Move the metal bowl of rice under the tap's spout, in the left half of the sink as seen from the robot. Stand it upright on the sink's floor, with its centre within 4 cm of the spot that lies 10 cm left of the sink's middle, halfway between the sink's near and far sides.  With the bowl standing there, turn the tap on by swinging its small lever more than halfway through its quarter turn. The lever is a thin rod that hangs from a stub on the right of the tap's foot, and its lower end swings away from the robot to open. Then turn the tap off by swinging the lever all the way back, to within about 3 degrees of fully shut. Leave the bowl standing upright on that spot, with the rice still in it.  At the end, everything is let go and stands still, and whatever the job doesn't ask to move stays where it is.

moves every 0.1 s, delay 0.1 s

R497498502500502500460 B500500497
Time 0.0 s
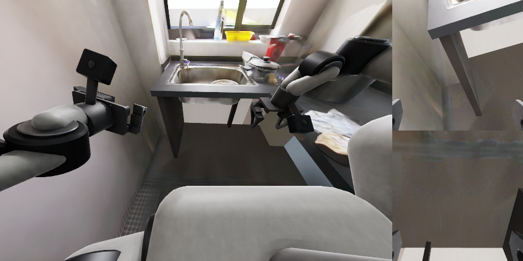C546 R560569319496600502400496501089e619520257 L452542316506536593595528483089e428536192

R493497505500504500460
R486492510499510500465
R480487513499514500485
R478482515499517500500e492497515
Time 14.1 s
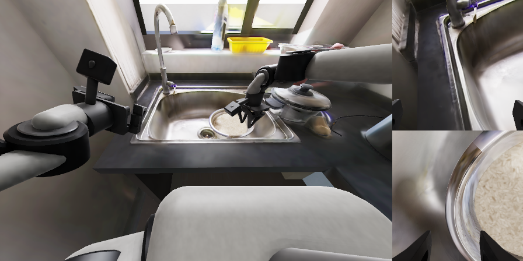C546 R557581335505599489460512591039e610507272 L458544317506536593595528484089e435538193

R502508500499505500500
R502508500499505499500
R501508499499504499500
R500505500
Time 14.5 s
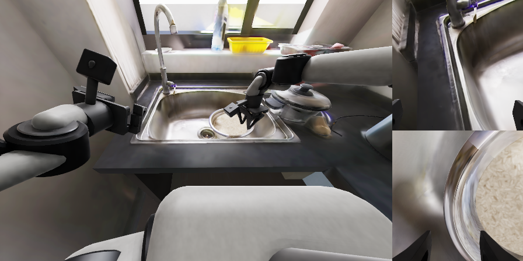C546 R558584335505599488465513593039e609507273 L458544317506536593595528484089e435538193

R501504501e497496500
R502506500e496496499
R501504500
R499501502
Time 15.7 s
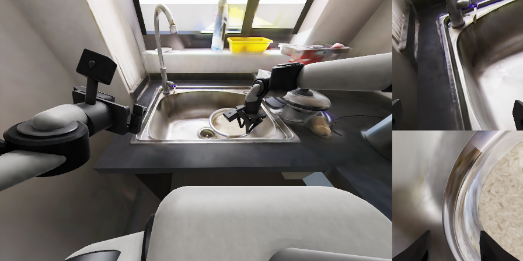C546 R558589335505599487467514593039e609508274 L458544317506536593595528484089e435538193

R500502500
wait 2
R501503500
R501505500
R502510500
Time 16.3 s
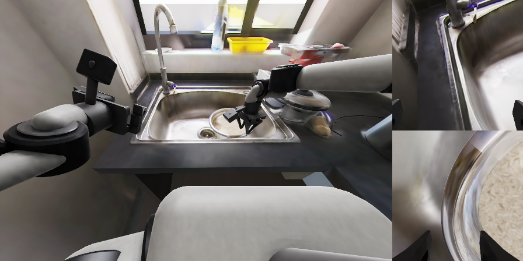C546 R559590335505599487466514593039e609508274 L458544317506536593595528484089e435538193

R503514501
R502510500
R501510499
R501512500
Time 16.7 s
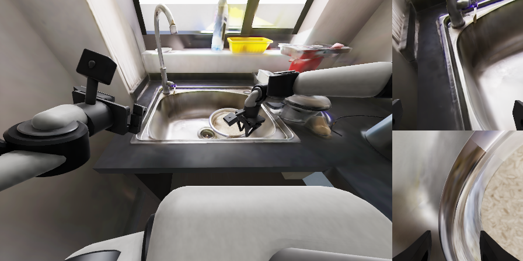C546 R559594335505599487467514593039e609510275 L458544317506536593595528484089e435538193

R501511499
R501511498
R501511500
R502512499
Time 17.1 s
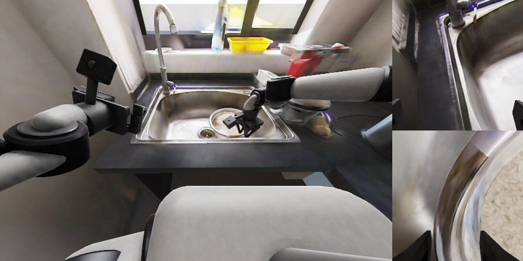C546 R559598334505599487466513593039e609511276 L458544317506536593595528484089e435538193

R502511499
R501506500
R501504500
R501502500501501500461
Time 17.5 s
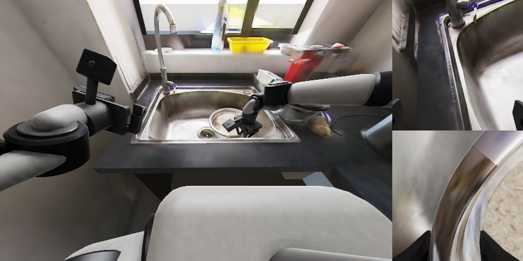C546 R560601334504599487466514593039e609513277 L458544317506536593595528484089e435538193

R501501501501501500461
R501501500500501500476
R501502497498500500479
R501502497499500500479
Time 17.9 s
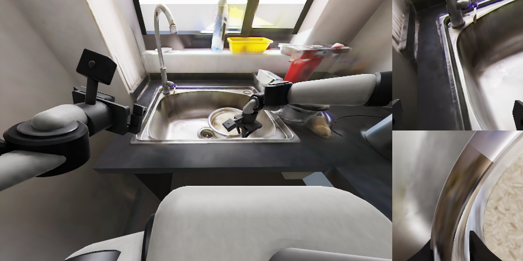C546 R560601335504599490466511593022e609512277 L459544317506536593595528484089e435538193

R501502497499501500479
R501502496
R501502497
R499501497
R498500497
R495496497500500500490
R493493497501500501490
R490488496502500501490
R489487494502501502481
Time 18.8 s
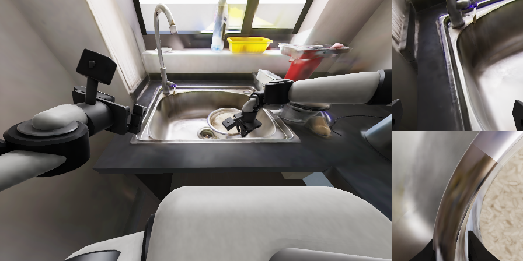C546 R558599336504600492466509594019e609512276 L458544317506536593595528484089e435538193

R489484494502501502483
R490483495502500501485
R491480499503500501486
R493477502505501501486
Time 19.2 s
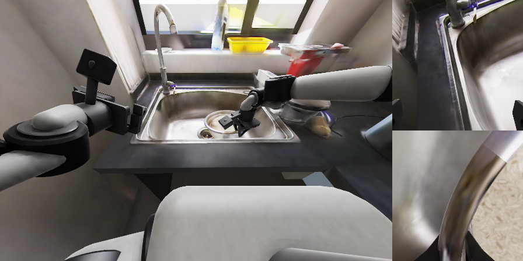C546 R553594333501600494464506593014e609510275 L458544317506536593595528484089e435538193

R495475503505501501490
R495475503505501501490
R496478505505501501490
R498483504504501500490
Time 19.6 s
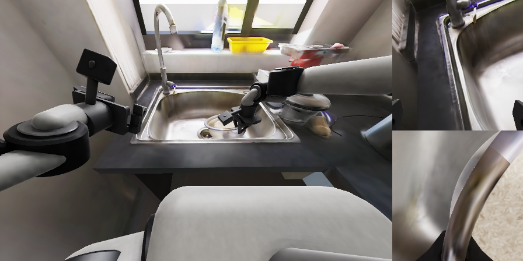C546 R551587332499600497465502594013e609507272 L458544317506536593595528484089e435538193

R499488505
R499491504
R499492503
R499492503
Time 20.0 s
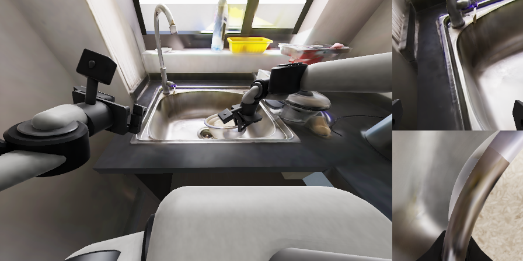C546 R551586333500600498465501594013e609506272 L458544317506536593595528484089e435538193

R499492503
R499492504
R499494503
R500498501
hold
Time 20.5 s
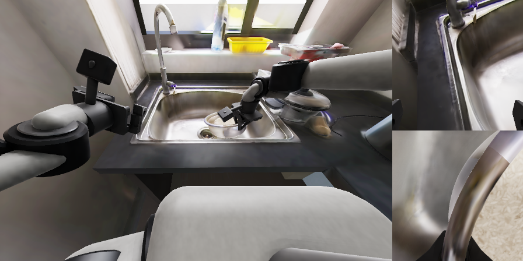C546 R551585333500600500466500594013e609506271 L458544317506536593595528484089e435538193

hold
R498499501500498501490
R496500502501497501490
R491500504502494502490
R486501506503491502490
R489501506502493502490
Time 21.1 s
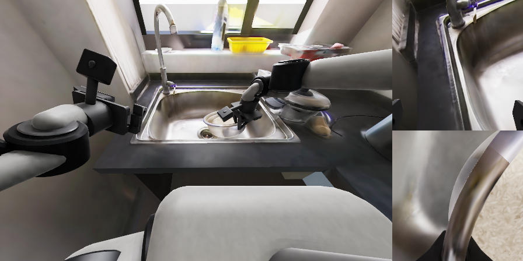C546 R550584334499600501462498593013e609506272 L459544317506536593595528484089e435538193

R489502506502493502490
R487503507503492503490
R485502509503491503490
R489501507502493502490
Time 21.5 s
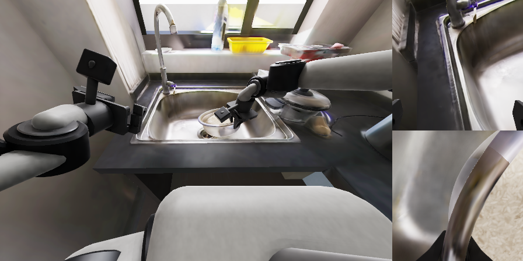C546 R545584336496600504453494588013e609507273 L458544317506536593595528484089e435538193

R489502507503493502490
R487503507503491503490
R485503508503490504490
R489502506502493503490
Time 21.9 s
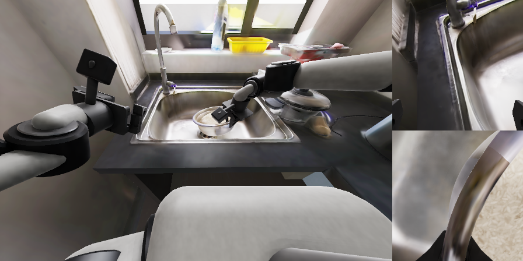C546 R540584338492599507444490583013e608508275 L458544317506536593595528484089e435538193

R489502506503493502490
R487503508503491503490
R483503508504489504490
R490503505502493503490
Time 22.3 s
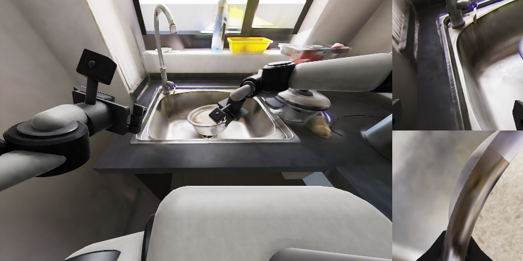C546 R535585340487599510435484574013e608510278 L458544317506536593595528484089e435538193

R490503505502492503490
R488503507503490503490
R486503507504490503490
R485505506503489504490
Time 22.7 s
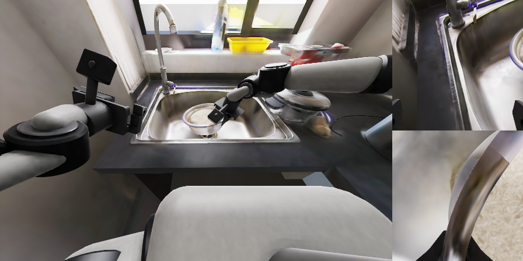C546 R532585342484598511429481567013e607511280 L458544317506536593595528484089e435538193

R484505507504487505490
R488505506503490504490
R488505504503489504490
R486506506504487504490
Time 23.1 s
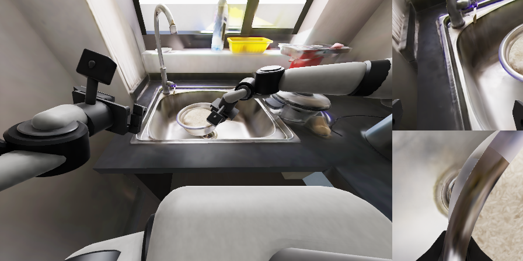C546 R528587344478597513420475555013e607514282 L458544317506536593595528484089e435538193

R489505504502491504490
R490506502502491504490e501512507
R489506503503488504490
R488509504503490504490
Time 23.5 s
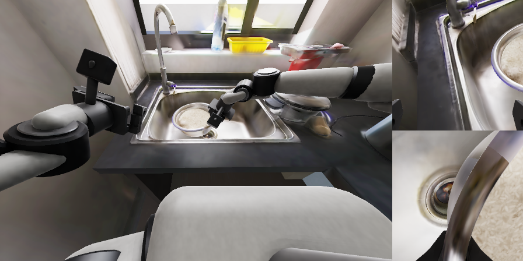C546 R524588346473595514414469541013e606517285 L458544317506536593595528484089e435538193

R488512503501492503490
R490508501500495503490
R491510501500498502490
R492512502
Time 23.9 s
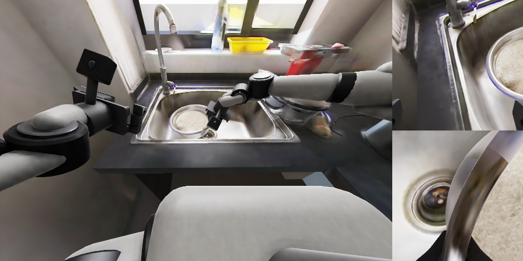C546 R521591347469594514412466533013e605521287 L458544317506536593595528484089e435538193

R491515501
R494517500
R496518500
R497512499
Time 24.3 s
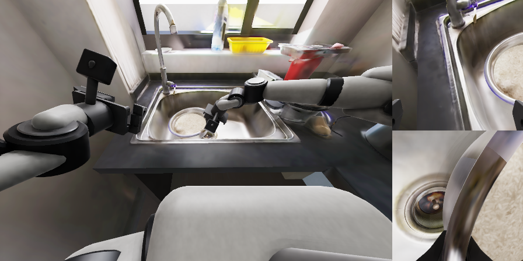C546 R519595348469594514412466532013e604523289 L458544317506536593595528484089e435538193

R499513498
R500515497
R500515497
R501515496
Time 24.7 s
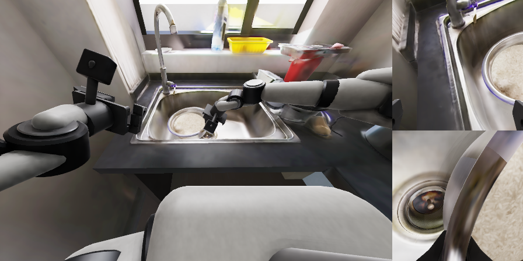C546 R518596349467593516412464532013e604524290 L458544317506536593595528484089e435538193

R502514495
R502514495
R502513495497500499536
R502513494497500499536
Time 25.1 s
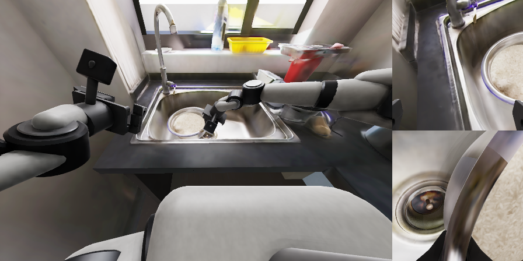C546 R517597349467593516412464532016e603525290 L459544317506536593595528484089e435538193

R502512494497500499529
R501509496498500500509
R501506497
R501504498
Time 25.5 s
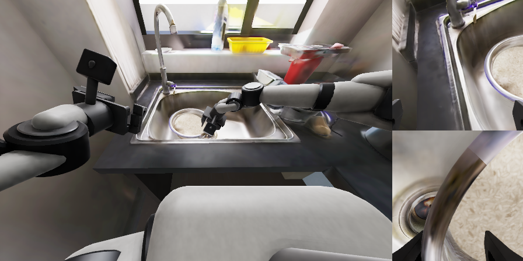C546 R518599348467593514412464532047e603526291 L458544317506536593595528484089e435538193

R501502499
R502500499
R503498498
R505492497
R506487496
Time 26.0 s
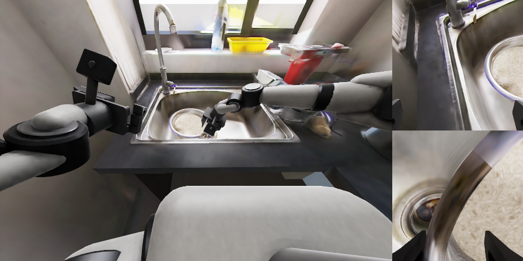C546 R518600348468594514412465533047e604525290 L458544317506536593595528484089e435538193

R508479495
R508475494
R507476496
R504481497
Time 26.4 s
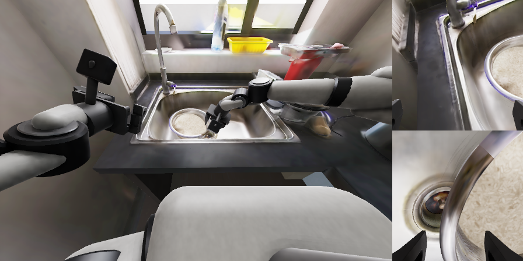C546 R522593346468594514412465533047e606522287 L458544317506536593595528484089e435538193

R501490497
R499494497
R498496497
R498496498
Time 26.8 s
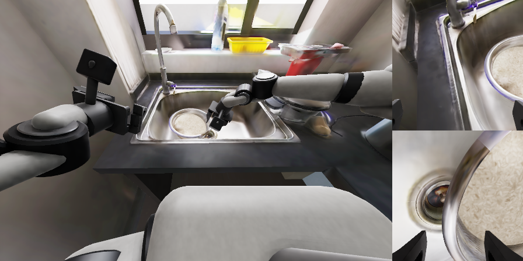C546 R523591346468594514412465533047e607520285 L458544317506536593595528484089e435538193

R498496498
R498496498
R498497499
R499498499
hold
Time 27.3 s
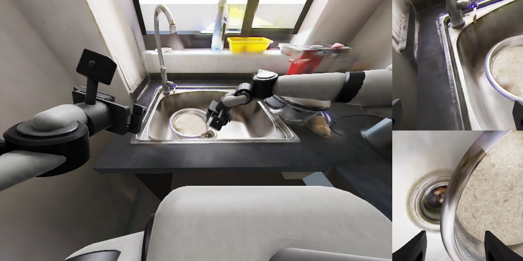C546 R523590346467594514412465532047e607520285 L458544317506536593595528484089e435538193

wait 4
R499496501499501501500
R498492502498503502500
R496489507496508504500
R496489511493512507500
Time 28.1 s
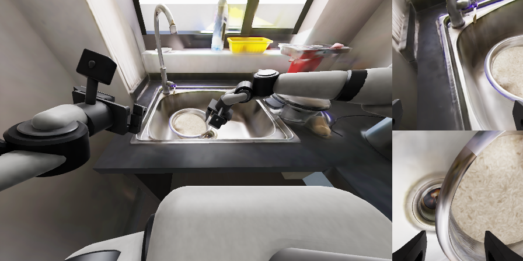C546 R521587345465593512414463535047e607519285 L458544317506536593595528484089e435538193

R493489516491515508500
R492490518491516508500
R491495515492513507500
R491497512494510506500
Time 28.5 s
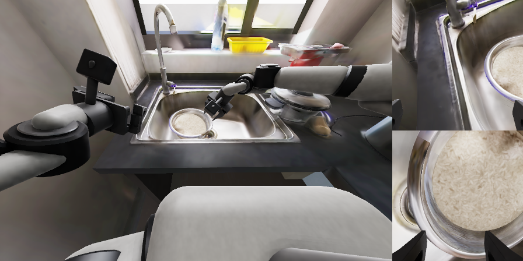C546 R519581351457590509426459554047e606520287 L458544317506536593595528484089e435538193

R493499513494510505500
R493499512495508504500
R493498512495508504500
R493499512495508504500
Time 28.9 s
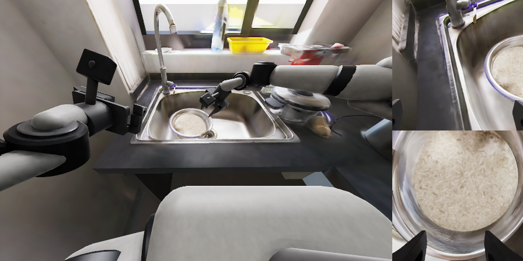C546 R514579355451587507437459566047e604522290 L458544317506536593595528484089e435538193

R493499513495508504500
R493499513494508504500
R495501510496506503500
R495501510496506502500
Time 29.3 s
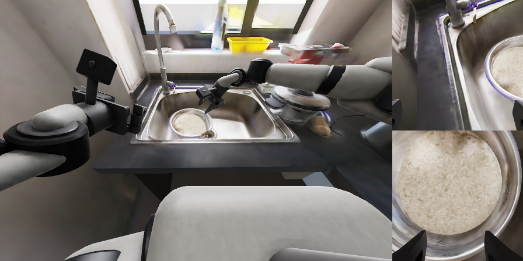C546 R512577359447585507444459572047e602523292 L458544317506536593595528484089e435538193

R494501512495508503500
R492499514495509504500
R492500513495508504500
R493501511496507503500
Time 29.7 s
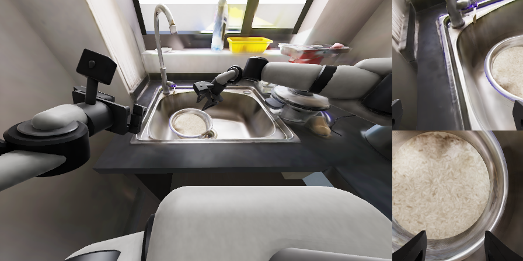C546 R509575362444582506452461579047e600525294 L458544317506536593595528484089e435538193

R494500512497507503500
R492499513496507504500
R492499515495508504500
R492500513495508504500
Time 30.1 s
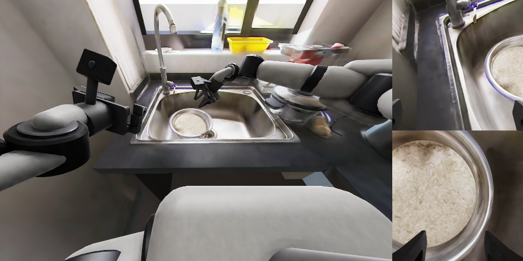C546 R505573366440580507460463584047e597526297 L458544317506536593595528484089e435538193

R492501511496507504500
R493500512496507504500
R493500514495508504500
R492499514495508504500
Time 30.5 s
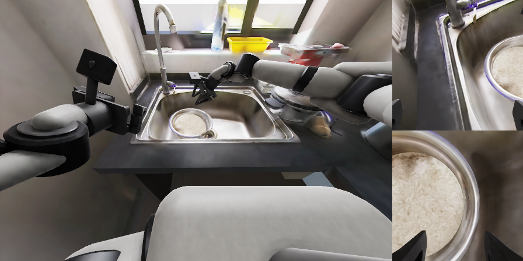C546 R502572370436577507469466589047e594528299 L458544317506536593595528484089e435538193

R491500513496508503500
R492501512496507503500
R493500512496507504500e492510506
R493499513495508504500
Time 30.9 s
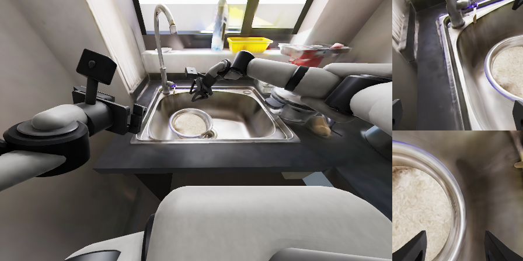C546 R498570375433574509478469593047e590530302 L458544317506536593595528484089e435538193

R492501513495509504500
R491501512495508504500
R494501510495507503500
R494500511495507503500
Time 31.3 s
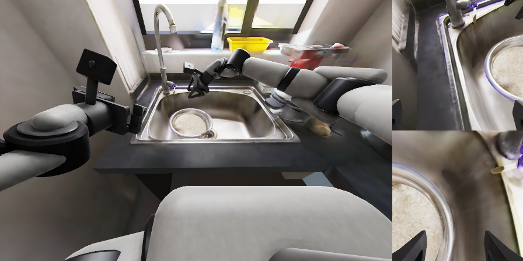C546 R494567379429570511490474596047e587532304 L458544317506536593595528484089e435538193

R493499512495508504500
R492499512495508504500
R493500511495508503500
R495501509496507502500
